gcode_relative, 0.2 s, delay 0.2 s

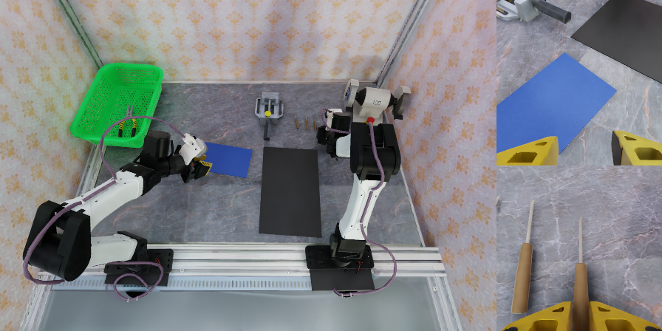R 478 -339 13, 77 -3 -64, -5 -100 -2, 8. L 277 101 140, 41 -73 -54, -87 -50 1, 30. Camera -187 -30 928, 49 0 -87, -2 -100 -1

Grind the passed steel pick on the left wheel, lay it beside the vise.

T1 G91 G1 X0.4 Y-0.7 Z-3.6 A-0.1 B-0.1 C0.1 S0.0
T2 G91 G1 X0.0 Y0.0 Z0.0 A0.0 B0.0 C0.0 S30.2
